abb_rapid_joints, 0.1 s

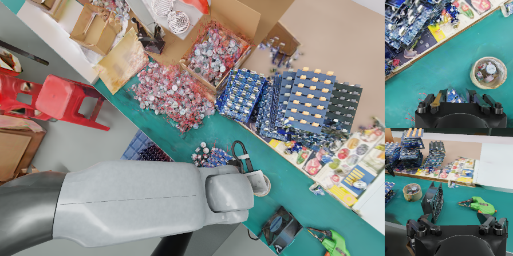R joints 42 -62 -107 139 41 -20 -17, 290 -322 212, 77 23 -59, 28 -96 -2, 89. L joints 138 78 -71 -82 -139 34 -21, 521 27 113, 17 -12 -98, -55 -84 0, 37. Camera 559 113 719, -7 22 -97, 63 -75 -21
T_ROB_R: MoveAbsJ [42.4,-61.8,-106.5,139.1,41.1,-20.2,-17.5], vmax, fine, tool0;
T_ROB_R: g_MoveTo 89.4;
T_ROB_L: MoveAbsJ [138.0,78.1,-71.4,-82.4,-138.9,34.2,-20.8], vmax, fine, tool0;
T_ROB_L: g_MoveTo 36.6;

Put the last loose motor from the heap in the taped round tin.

T_ROB_L: MoveAbsJ [136.6,74.4,-69.7,-84.8,-140.8,32.7,-22.6], vmax, fine, tool0;
T_ROB_L: g_MoveTo 37.2;
